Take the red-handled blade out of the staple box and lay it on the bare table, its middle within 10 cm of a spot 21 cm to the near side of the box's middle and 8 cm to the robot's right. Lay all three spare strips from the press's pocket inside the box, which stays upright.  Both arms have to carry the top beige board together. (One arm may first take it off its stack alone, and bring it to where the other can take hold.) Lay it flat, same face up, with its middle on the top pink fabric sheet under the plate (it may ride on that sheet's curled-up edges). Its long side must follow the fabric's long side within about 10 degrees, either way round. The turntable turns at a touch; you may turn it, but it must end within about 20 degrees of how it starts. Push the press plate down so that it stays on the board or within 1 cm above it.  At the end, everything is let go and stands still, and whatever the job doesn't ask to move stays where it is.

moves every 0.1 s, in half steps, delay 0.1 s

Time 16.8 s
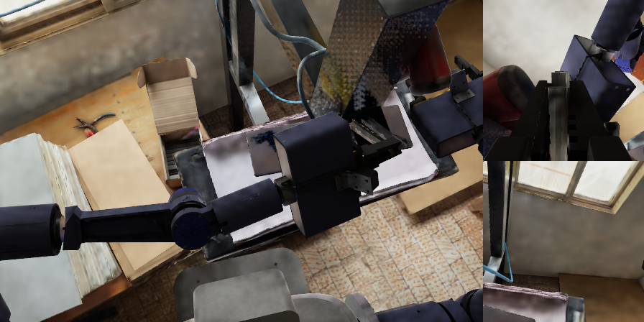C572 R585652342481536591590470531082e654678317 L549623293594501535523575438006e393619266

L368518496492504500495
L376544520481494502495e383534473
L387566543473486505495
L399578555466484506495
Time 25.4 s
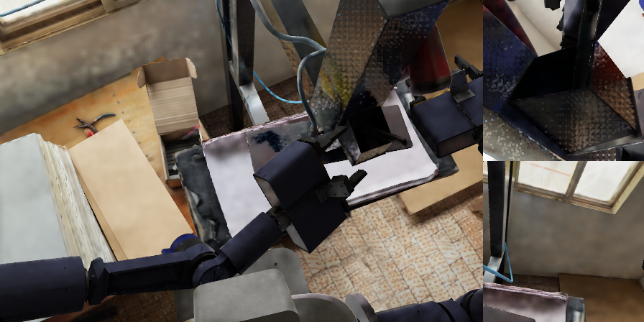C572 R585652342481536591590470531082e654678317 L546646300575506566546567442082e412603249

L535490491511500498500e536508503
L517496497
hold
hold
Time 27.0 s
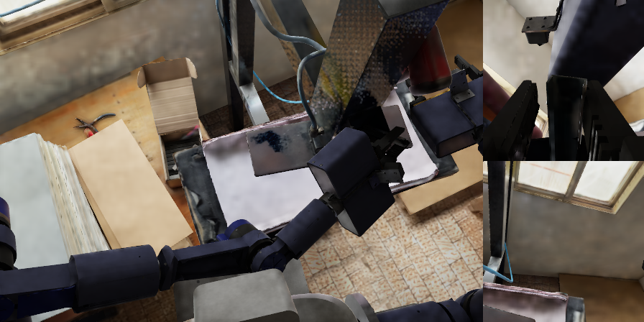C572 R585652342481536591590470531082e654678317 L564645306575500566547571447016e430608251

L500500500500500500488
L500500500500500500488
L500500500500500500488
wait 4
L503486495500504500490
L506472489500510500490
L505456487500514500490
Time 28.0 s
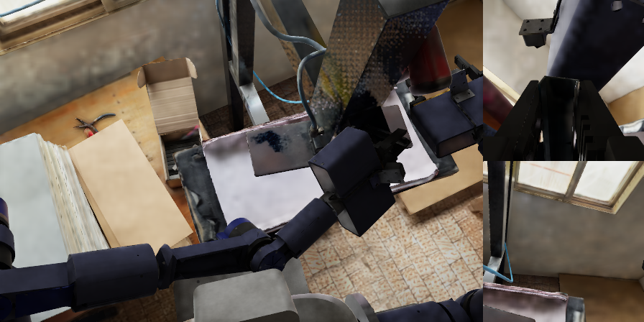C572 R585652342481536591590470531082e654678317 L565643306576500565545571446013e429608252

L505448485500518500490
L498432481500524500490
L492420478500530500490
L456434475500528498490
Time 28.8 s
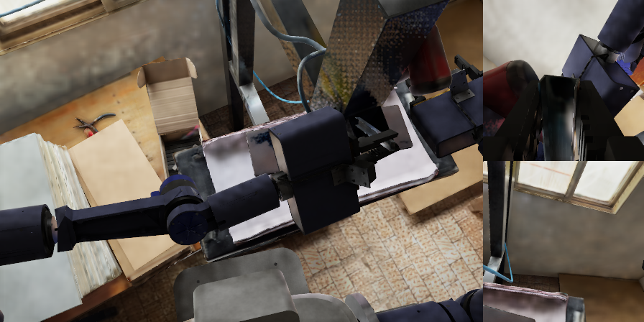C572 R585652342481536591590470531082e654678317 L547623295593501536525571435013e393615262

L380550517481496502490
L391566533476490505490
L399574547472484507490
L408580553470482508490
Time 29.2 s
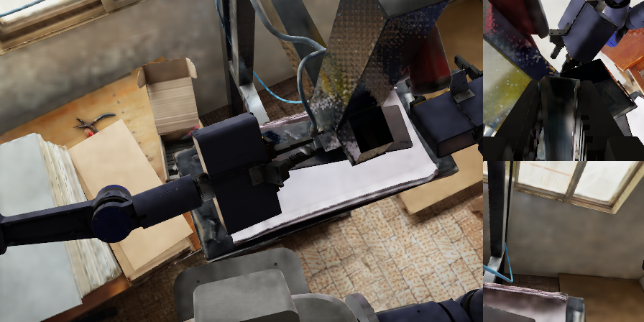C572 R585652342481536591590470531082e654678317 L523635299592510539525561425013e370621259

L413580558468482508490
L418582561465482509490
L422584564465480509490
L424584566467478510490
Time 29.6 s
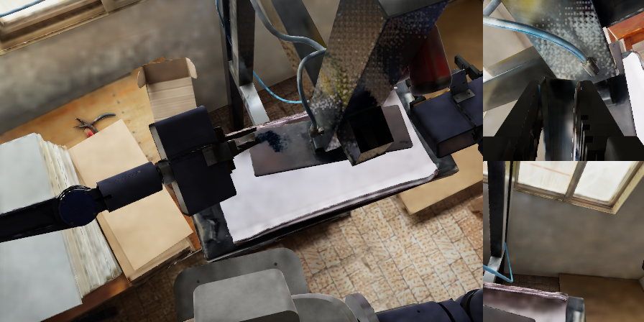C572 R585652342481536591590470531082e654678317 L504654312584527547533543416013e361619251

L425586567465478509490
L429588567465478509490
L432588566465478511490
L432592566465478511490
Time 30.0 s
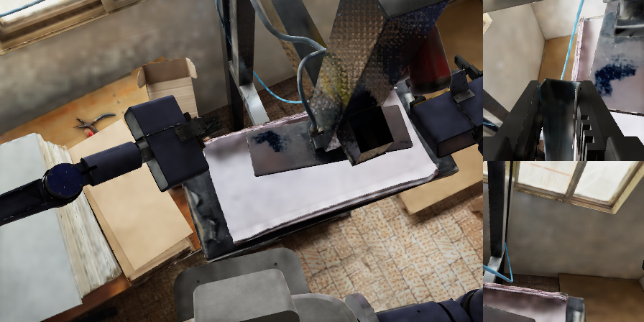C572 R585652342481536591590470531082e654678317 L488674327573546550545522414013e364613246

L432592566467478512490
L435594562465478511490
L435594560465478511490
L435600560465478511490
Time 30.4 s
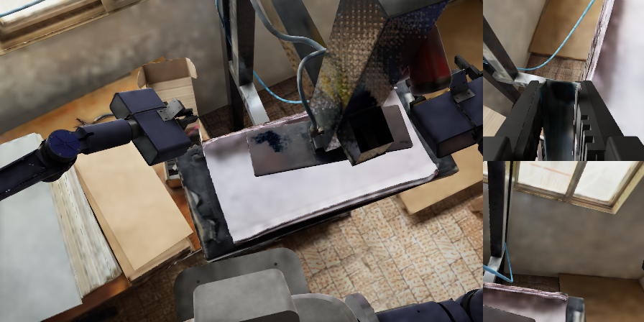C572 R585652342481536591590470531082e654678317 L472694341560565547559504419013e379606248

L437604559465476513490e615502545
L442610554465476513490e624516555
L447610551465476513490
L450616545466476516490
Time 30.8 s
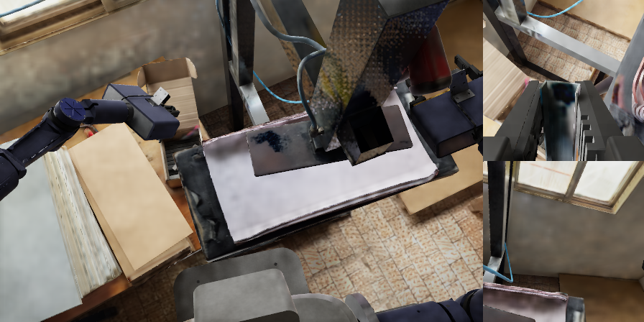C572 R585652342481536591590470531082e654678317 L459716354545581537574490433013e402609258

L456622538466476516490
L465628530468478516490
L471634523472480517490
L484628511479484514490
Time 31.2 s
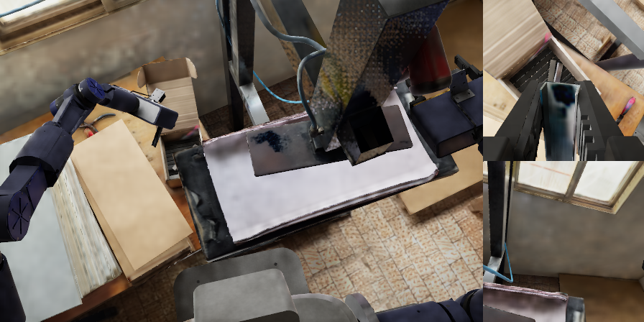C572 R585652342481536591590470531082e654678317 L450742363530593523586484452013e421625273

L493622503485488511490e532588545
L500600498492490509490e520566531
L505580493496494507490
L508554491
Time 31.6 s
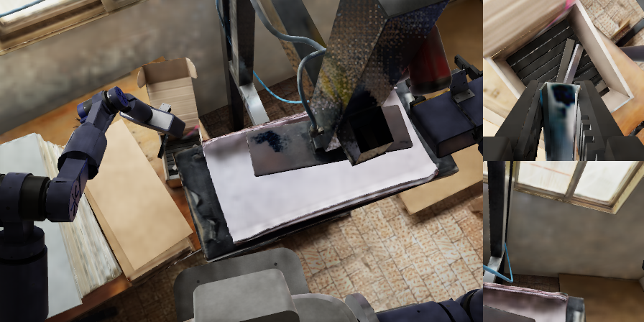C572 R585652342481536591590470531082e654678317 L449765364521596516591487462013e429642282

L505538493
L503518496
L500504498
hold
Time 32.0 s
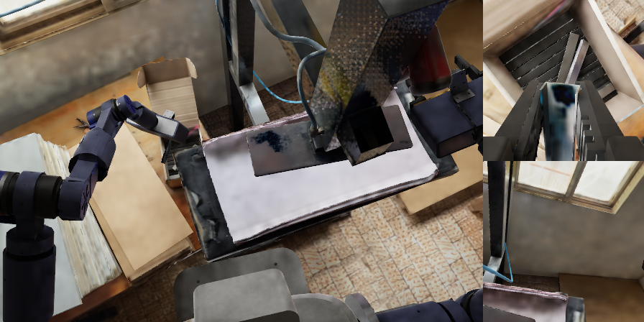C572 R585652342481536591590470531082e654678317 L449772363519597516592488462013e430646284

hold
L504518503
L507534505
L513566509500500502490
L516590513
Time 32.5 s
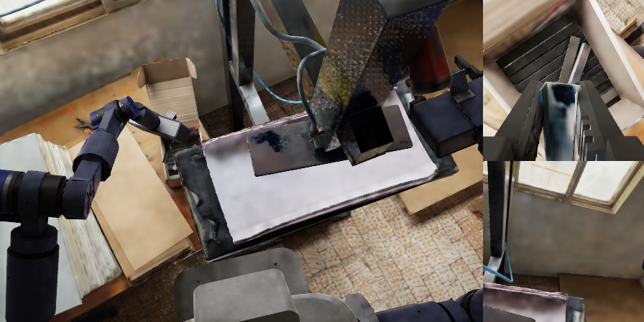C572 R585652342481536591590470531082e654678317 L450777364519597517592488462013e431651285

L518598512
L518596512
L515582507
L512568502
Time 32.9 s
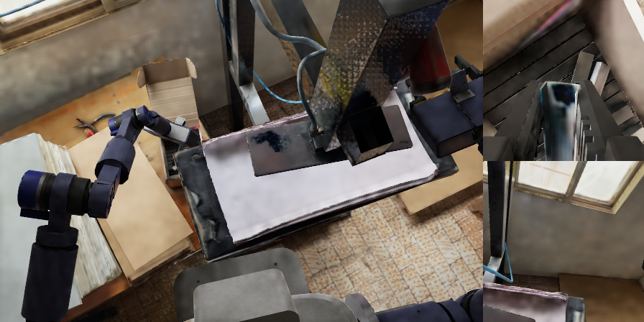C572 R585652342481536591590470531082e654678317 L454796368519597517592489462013e433668289

L508548502
L504536499
L502520498500498500516
L500506498500498500516
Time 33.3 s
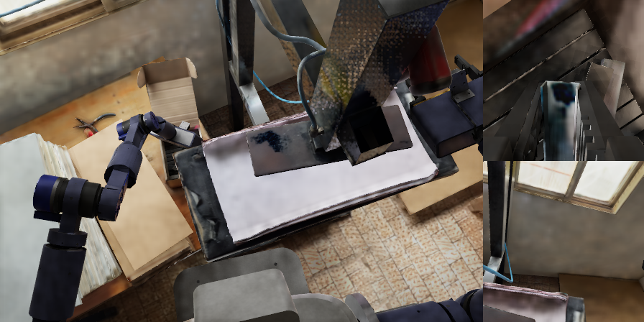C572 R585652342481536591590470531082e654678317 L456805369519597517592489462016e433678290

L498500500500500500509
hold
hold
hold
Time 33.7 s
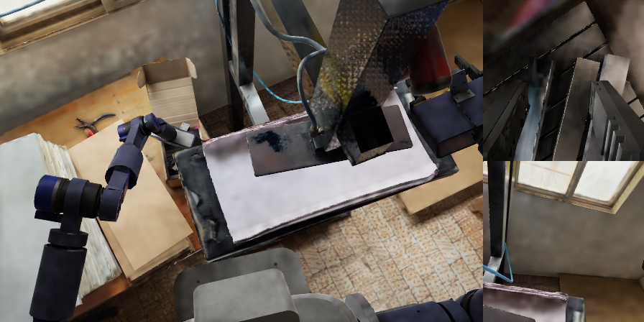C572 R585652342481536591590470531082e654678317 L456806368519597517592489463028e433679290

hold
hold
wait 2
L493488496503502496500
L483474495505502493500
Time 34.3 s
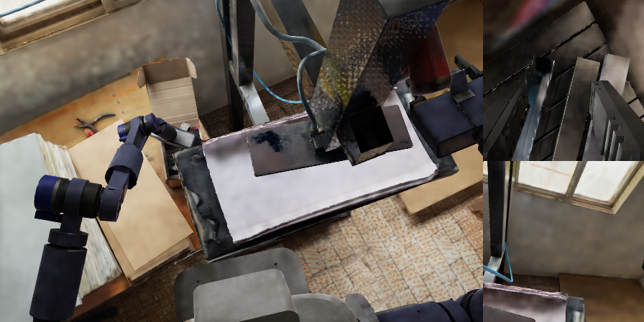C572 R585652342481536591590470531082e654678317 L455806368519597517592489462028e431677290

L465446493511504486500
L451424488514508480500
L439404478521508478500
L434396464525510476500
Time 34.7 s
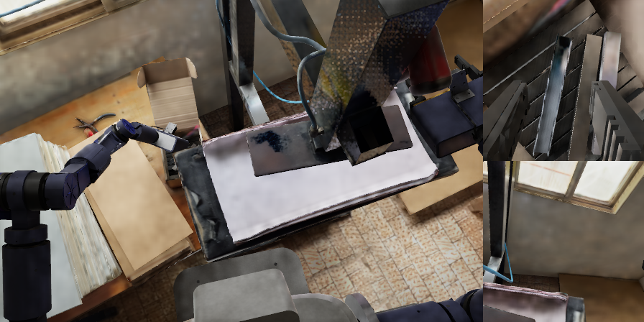C572 R585652342481536591590470531082e654678317 L447794364531592524587482455028e411662289

L437408438529510487540
L445420418533510498540
L473460399531510516532
L494496389532506533515
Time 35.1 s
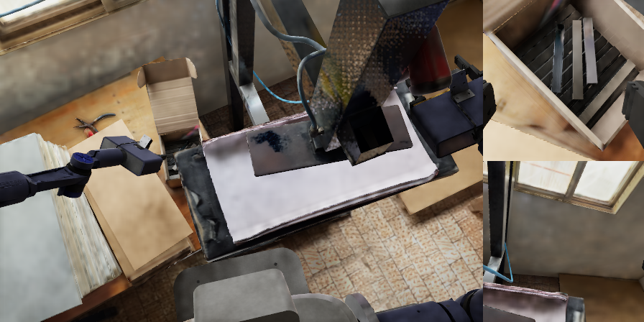C572 R585652342481536591590470531082e654678317 L436777349537583541581491443065e368652279

L512518378531506541500
L516530379528506544500
L515532374521508547500
L509530373517508548500e600568561
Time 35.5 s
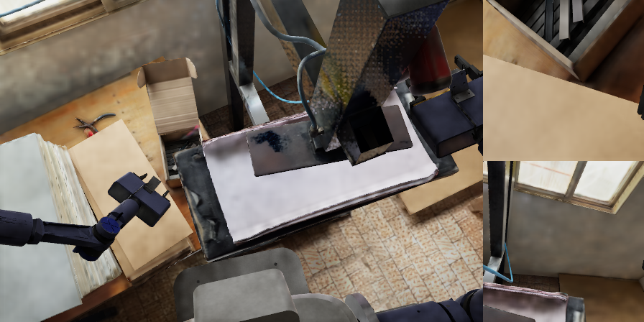C572 R585652342481536591590470531082e654678317 L437780323513580558575530441073e364663279

L501526372507506546500e608574552
L494528366495504544500
L496520379489506543500
L500518386484504538500
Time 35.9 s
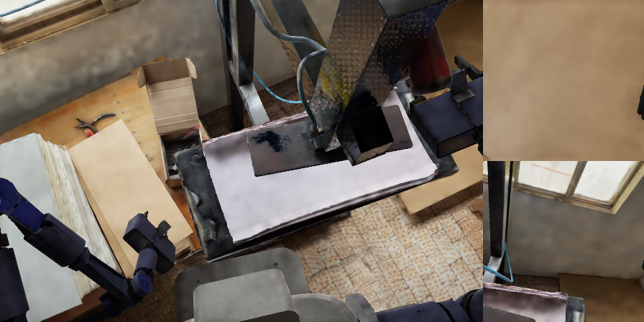C572 R585652342481536591590470531082e654678317 L436786296487579560557556440073e388674290

L502514407484502529500e580550508
L507510424485504524500e555548503
L505508446489502514500
L503506464492502509500
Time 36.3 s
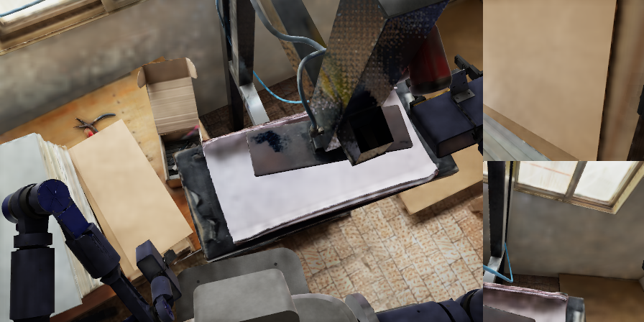C572 R585652342481536591590470531082e654678317 L437789277471581552544559433073e406682292

L501502484497500505500
L501500496
hold
hold
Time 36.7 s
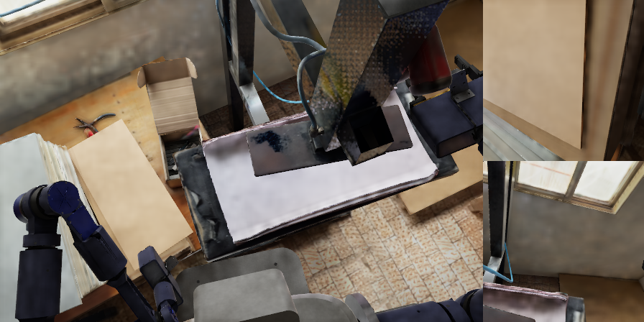C572 R585652342481536591590470531082e654678317 L437789274469581550542559431073e410685292

hold
L500518498
L499536494
L500548492
L500556492498502498500
L499546496e493540496
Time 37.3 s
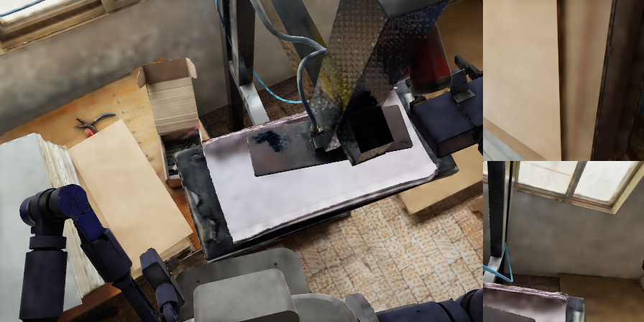C572 R585652342481536591590470531082e654678317 L437797273469581551542559431073e411690291

L498534500e493532496
L498518500
hold
hold
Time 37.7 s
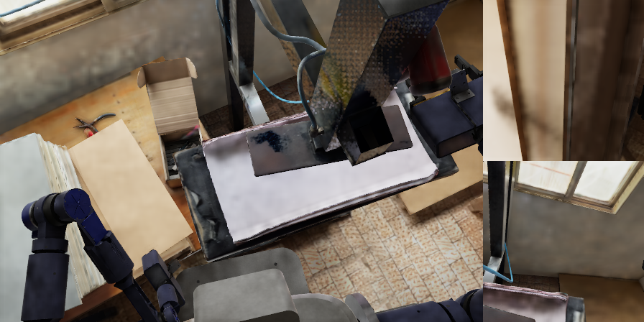C572 R585652342481536591590470531082e654678317 L436803273470581550542559431073e411695291

hold
L500502500
L500504500
hold
L502502500
L500504500
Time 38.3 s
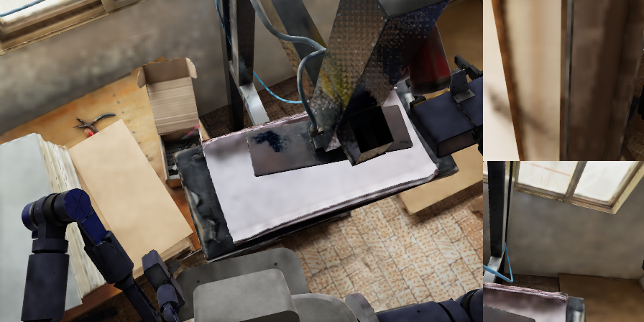C572 R585652342481536591590470531082e654678317 L436803273470581550542559431073e411696291

L500504500
L500504500
L500504500
hold
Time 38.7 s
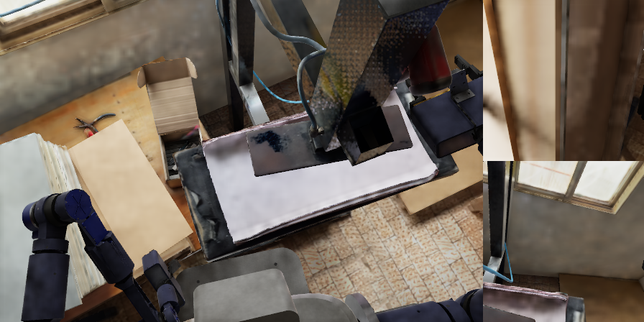C572 R585652342481536591590470531082e654678317 L436804273470581550542559431073e411696291

L500504500
L500500500
L500500500
hold
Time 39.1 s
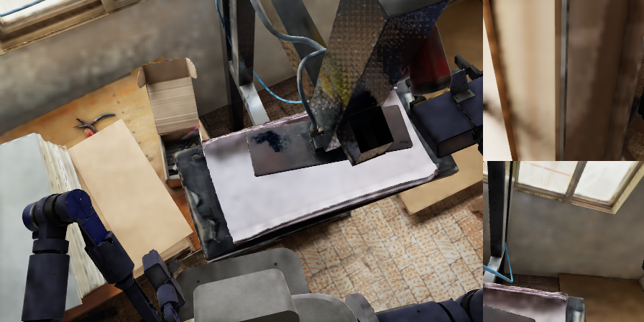C572 R585652342481536591590470531082e654678317 L436804273470581551542559431074e411697291

hold
L500502500
L500504500
L507504487
L515502476
L521502465
L525504456
L525502454
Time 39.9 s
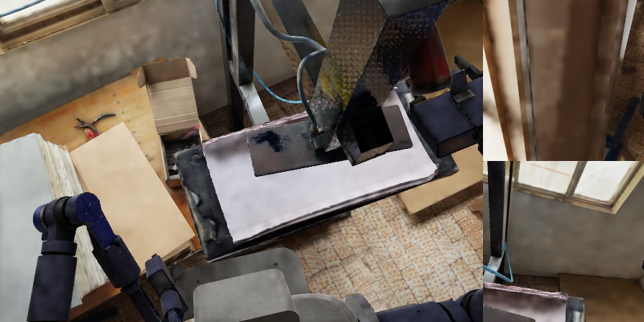C572 R585652342481536591590470531082e654678317 L439804269469580551542560432075e415700290

L527502454
L522502464e521534488
L516504473e512530490
L507492483
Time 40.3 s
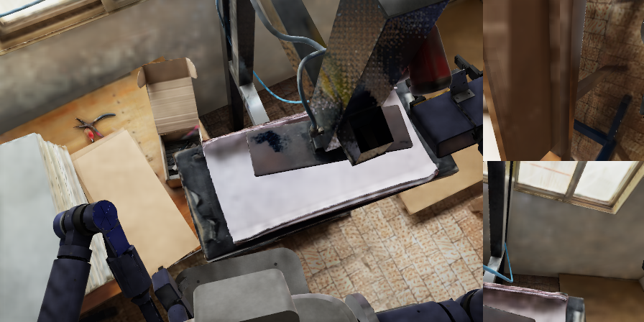C572 R585652342481536591590470531082e654678317 L444804261470580551541559431076e421706287

L503478495
L502486500
hold
hold
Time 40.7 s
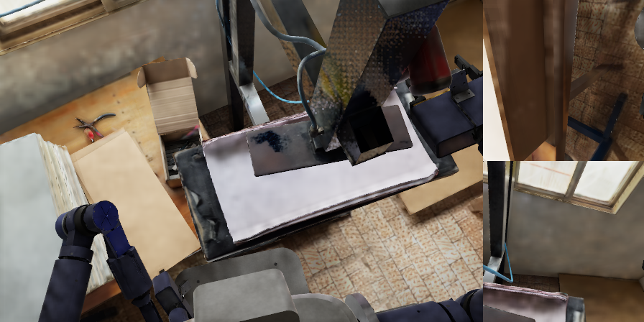C572 R585652342481536591590470531082e654678317 L445802258470581550542558430075e422707287

hold
L495498505507500504500
L492498511515502507500
L488498520528504514500
L484498529537504518500
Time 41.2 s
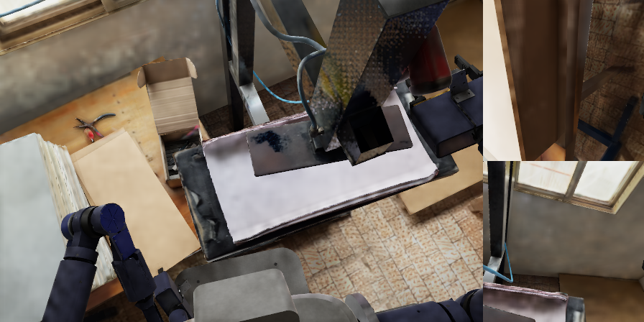C572 R585652342481536591590470531082e654678317 L443802261467575557539566436075e427709285

L485498525537504518475
L485496524535504517475
L490496518531504516488e535544468
L493494515528504514500e531540469
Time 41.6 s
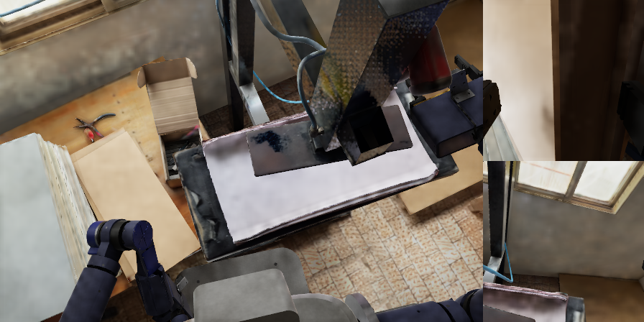C572 R585652342481536591590470531082e654678317 L440801267461551576528586457054e439717279

L494496509521502508500
L498496508515502507500
L499498504507500504460
L500500500500500500460
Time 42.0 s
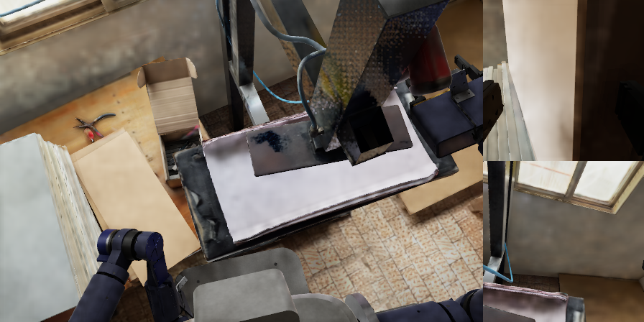C572 R585652342481536591590470531082e654678317 L439800269459537583521593469045e443722274

L500500500500500500462
L500500500500500500479
L500500500500500500490
L500500500500500500490
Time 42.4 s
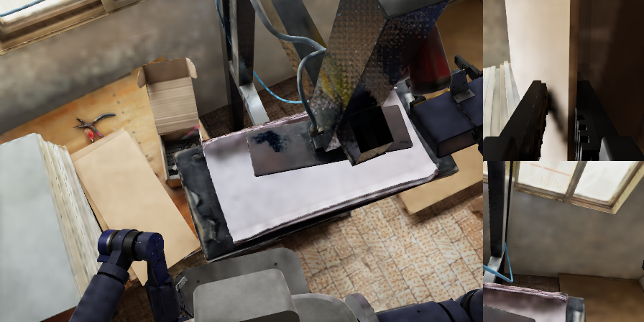C572 R585652342481536591590470531082e655678316 L439799269459536584520593470011e443722275

L500500498500500500490
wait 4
L500490508503506495490
L501478516506512489490
Re534482474 L500460531509512487490
Re546476464 L498446540511512486490
L487442544510506490491
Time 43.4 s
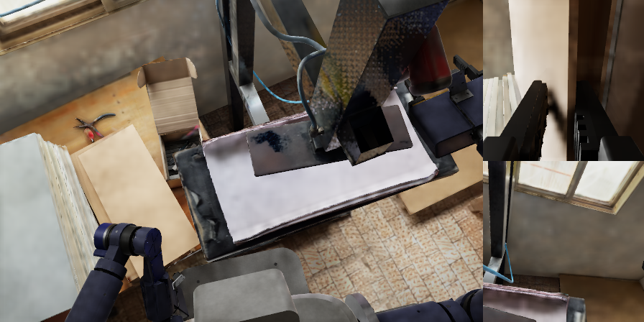C572 R585653342481536592590470530082e658677314 L439793273468535588526593472010e443717277

L478440547507498495491e490436529
R503504517501502494464e537480467 L474438548507494497492e490428529
R508506532505506485464e540478463 L470436549508494500493
R518508561510512471478 L466436548508492500494
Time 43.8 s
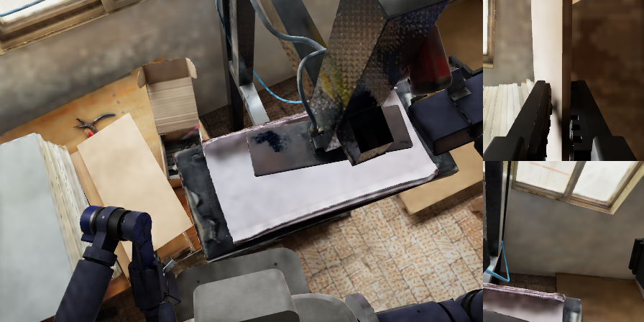C572 R586653344484535592589466529061e661675311 L434780283469531590529593478007e439704284

R522514584512514462493 L464436550508492502495
R532518596513514454500 L462436549508492502500e484416517
R540522604517514446500e525520476 L462436547508492502500e491408513
R551526590521508445500e558518446 L466434548508494502500
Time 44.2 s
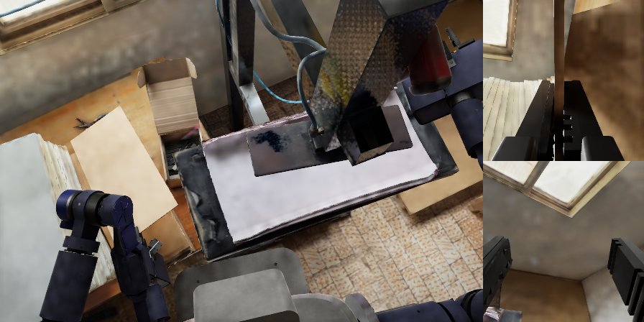C572 R591655363504527596575436515047e663679309 L426767293463527589530594484003e433688288

R563526574522500443500 L465432550507494504500
R571528534520488451500 L469432551505496503500
R574530498516478460500 L475430552506498501498e478404496
R573528472510472471500 L488422559508502502498e482396486
